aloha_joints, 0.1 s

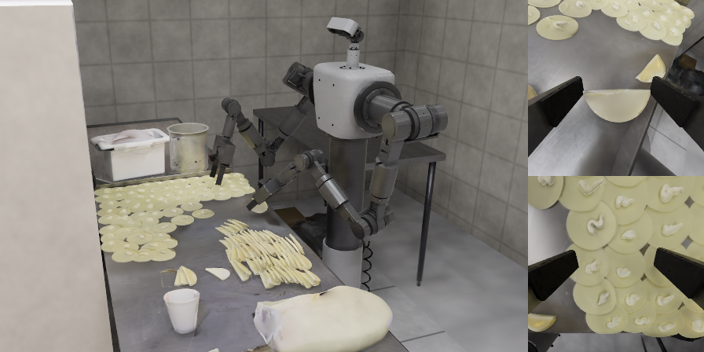R joints 121 -71 -81 -115 22 130 2, 406 -425 62, 29 1 -96, -1 -100 -1, 94. L joints -85 -109 165 -110 14 81 -13, 315 -137 52, 30 -65 -70, -84 -53 13, 84. Camera 942 1679 862, -32 -88 -34, -94 34 0
[-1.486, -1.910, 2.873, -1.918, 0.244, 1.413, -0.219, 0.90, 2.110, -1.239, -1.422, -2.002, 0.384, 2.275, 0.036, 1.00]

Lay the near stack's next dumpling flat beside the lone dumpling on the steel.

[-1.446, -1.922, 2.860, -1.894, 0.268, 1.389, -0.189, 0.88, 2.110, -1.239, -1.422, -2.002, 0.384, 2.275, 0.036, 1.00]
